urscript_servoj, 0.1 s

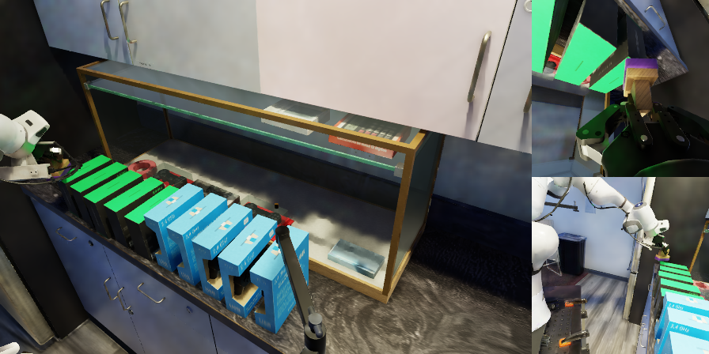R joints 78 40 -62 -112 81 166 -47, 713 196 220, 69 9 -71, -12 99 1, 23. Camera -252 -552 793, 83 8 -56, 6 -100 -6
servoj([1.3574, 0.6960, -1.0864, -1.9556, 1.4095, 2.8901, -0.8201])
rq_move(188)

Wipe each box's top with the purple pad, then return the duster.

servoj([1.3529, 0.7025, -1.0811, -1.9459, 1.4080, 2.8938, -0.8145])
rq_move(255)
